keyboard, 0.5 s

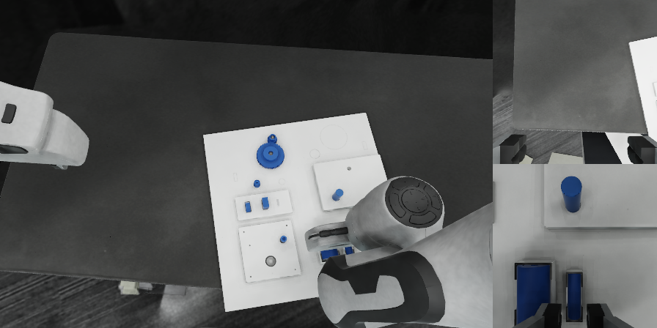R 206 743 125, 0 100 1, 99 0 15, 19. L -298 482 188, -1 100 1, 100 1 -6, 78. Camera 807, 0 94 35, 100 0 0

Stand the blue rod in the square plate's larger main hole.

R> a11 r14 w56
